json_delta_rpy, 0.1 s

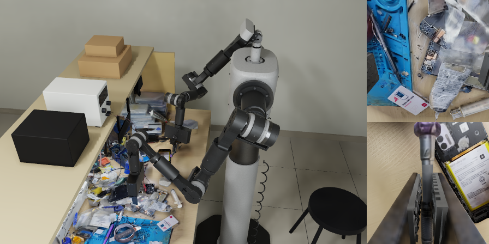R 371 47 82, 9 23 -97, 93 -37 0, 8. L 482 439 118, -1 2 -100, 0 -100 -2, 80. Camera 111 1552 1314, 12 -82 -56, -99 -14 0

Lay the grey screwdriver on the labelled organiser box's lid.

{"right": {"position": {"x": 16.0, "y": -21.7, "z": 0.9}, "rotation": {"roll": 0.1, "pitch": -0.1, "yaw": -4.7}, "grip": 0.00}}
